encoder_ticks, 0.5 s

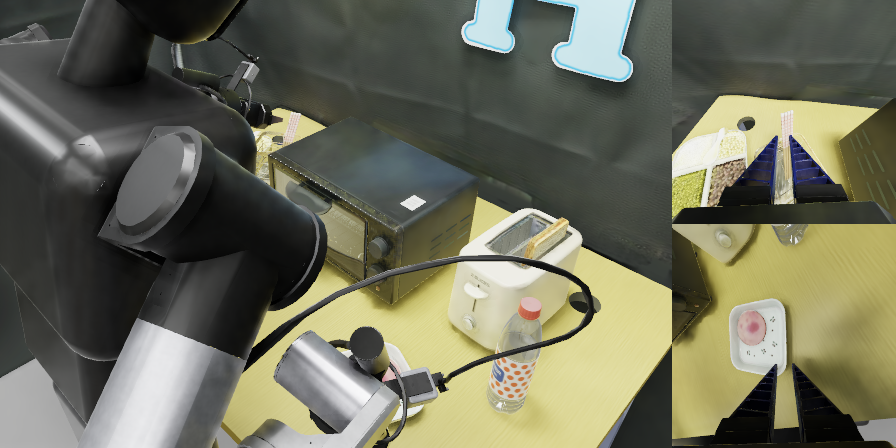R joints 42 -22 5 -144 -28 62 -55, 179 -215 63, 49 19 -85, -40 -82 -42, 23. L joints -24 50 -11 -70 45 18 76, 596 450 155, 91 3 -42, 9 -99 10, 19. Camera -218 -542 821, 57 55 -61, 70 -71 0
2521,1801,2099,405,1726,2755,1418,23,1780,2617,1919,1255,2560,2255,2912,19

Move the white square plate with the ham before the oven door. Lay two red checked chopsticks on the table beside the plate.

2468,1822,2125,474,1748,2746,1416,23,1677,2633,1787,1402,2723,2174,2998,19
